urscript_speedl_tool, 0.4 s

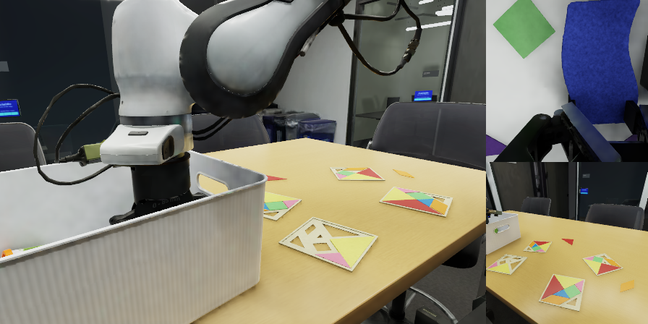R -112 249 365, -1 100 0, 76 1 65, 50. Camera 273, 0 26 97, 100 2 0

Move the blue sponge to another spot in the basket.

speedl(in_tool([-0.003, -0.131, -0.028, 0.00, 0.00, 0.00]), a=5)
rq_move(227)
